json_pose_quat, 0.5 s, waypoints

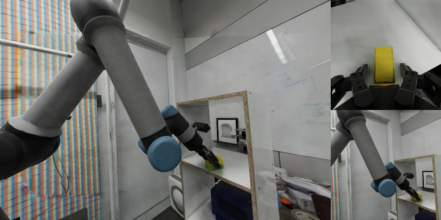R 630 -110 29, 59 -24 -77, -38 -92 0, 58. Camera 215 -374 244, 58 81 4, 81 -58 -6
{"arm": {"position": [0.630, -0.110, 0.029], "rotation": [0.064, 0.922, -0.185, 0.333], "gripper": 0.058}}

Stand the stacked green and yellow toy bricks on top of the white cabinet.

{"arm": {"position": [0.636, -0.112, 0.028], "rotation": [0.064, 0.922, -0.185, 0.334]}}
